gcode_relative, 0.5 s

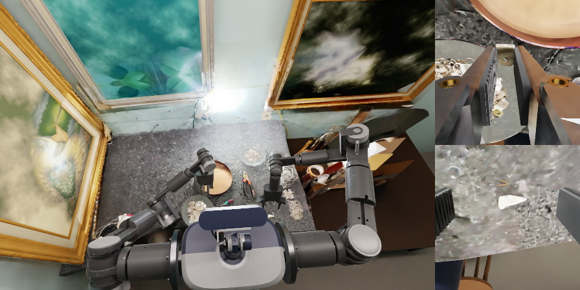R 279 -262 57, -19 -7 -98, -17 -98 10, 72. L 390 86 67, -17 2 -98, 3 -100 -2, 13. Camera -100 41 1290, 55 -3 -84, -7 -100 -1

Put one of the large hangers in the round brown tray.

T1 G91 G1 X0.0 Y0.0 Z0.0 A0.0 B0.0 C0.0 S74.4
T2 G91 G1 X62.9 Y3.7 Z0.5 A-2.0 B-1.5 C10.8 S9.8
